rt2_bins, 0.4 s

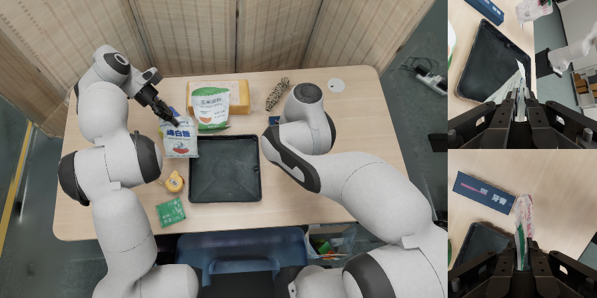R 447 -145 214, 0 0 -100, -87 -49 0, 12. L 541 233 209, -52 -69 -50, -65 -6 76, 8. Camera 34 48 1194, 38 1 -93, 0 -100 -1

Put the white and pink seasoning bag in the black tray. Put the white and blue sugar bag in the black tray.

0 131 155 128 128 127 186 255 124 85 130 127 128 126 255
